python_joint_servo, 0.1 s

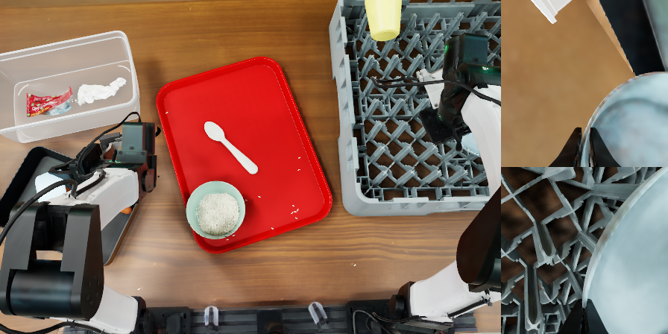R joints -11 102 78 -56 19 -28, 348 -367 123, 10 -33 -94, 25 -90 35, 3. L joints -3 99 40 -11 -80 56, 288 395 124, 14 98 -17, -59 -5 -80, 7. Camera 40 23 891, 30 0 -95, -3 -100 -1
right.servo_j([-0.192, 1.782, 1.367, -0.978, 0.333, -0.493])
right.gripper.move(0.003)
left.servo_j([-0.045, 1.726, 0.699, -0.191, -1.397, 0.984])
left.gripper.move(0.007)

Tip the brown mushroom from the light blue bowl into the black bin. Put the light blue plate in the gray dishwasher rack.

right.servo_j([-0.193, 1.771, 1.363, -0.978, 0.330, -0.493])
right.gripper.move(0.000)
left.servo_j([-0.044, 1.721, 0.692, -0.257, -1.434, 0.950])
left.gripper.move(0.000)
